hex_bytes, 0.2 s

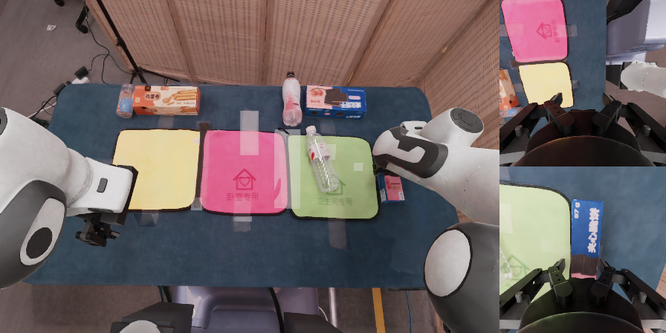R 451 809 278, -1 100 -1, 100 1 2, 70. L -269 546 101, -1 100 -5, -9 -5 -99, 85. Camera 842, 0 94 34, 100 0 0

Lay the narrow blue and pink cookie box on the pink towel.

8067FE8028017F97FF7B2800800800800800800005
